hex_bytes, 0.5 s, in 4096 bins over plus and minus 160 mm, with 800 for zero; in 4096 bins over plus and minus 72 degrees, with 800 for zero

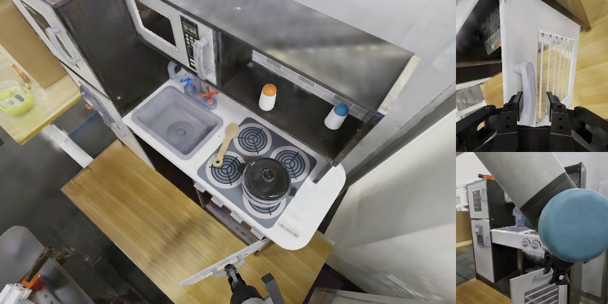R 13 774 12, -26 82 50, 37 57 -73, 30. Camera 914, 0 89 46, 100 0 0

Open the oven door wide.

85B8D976280377A737A50
